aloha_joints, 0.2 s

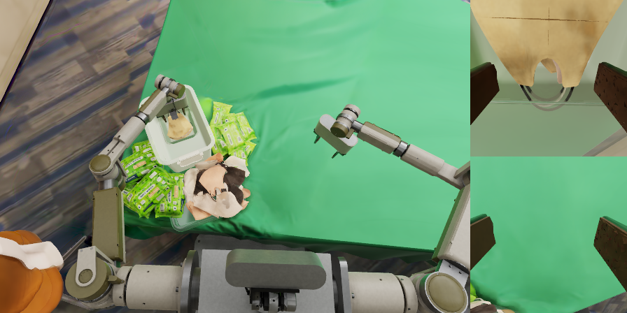R joints -10 55 -91 -98 -85 -81, 516 -285 147, 0 0 -100, -68 -73 0, 84. L joints 14 74 -39 -80 74 130, 689 364 65, 8 4 -100, -41 91 0, 83. Camera 43 57 1278, 35 2 -94, 3 -100 -1
[0.250, 1.296, -0.688, -1.402, 1.285, 2.271, 0.99, -0.172, 0.962, -1.586, -1.714, -1.477, -1.406, 1.00]

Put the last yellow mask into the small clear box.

[0.249, 1.292, -0.688, -1.403, 1.285, 2.273, 1.00, -0.172, 0.962, -1.586, -1.714, -1.477, -1.406, 1.00]
